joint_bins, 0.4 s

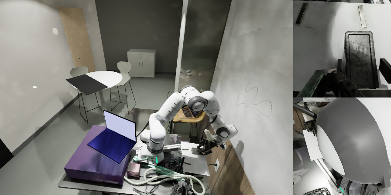R joints 11 28 0 -121 4 109 5, 375 92 82, -64 -5 -76, -7 100 -1, 64. Camera 26 -770 1091, -11 85 -51, 99 13 0

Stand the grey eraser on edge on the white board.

128 131 128 129 128 128 128 184
